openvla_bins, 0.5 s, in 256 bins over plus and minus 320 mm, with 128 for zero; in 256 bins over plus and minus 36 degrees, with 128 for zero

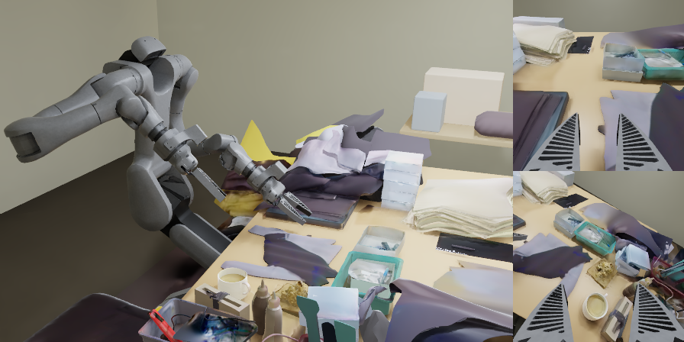R -101 72 1590, 70 71 3, 3 1 -100, 119. L 168 160 1953, 76 64 -8, -37 32 -88, 66. Camera 892, 0 -94 -34

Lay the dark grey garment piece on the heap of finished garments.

128 128 128 128 128 128 253 138 146 130 129 128 128 103
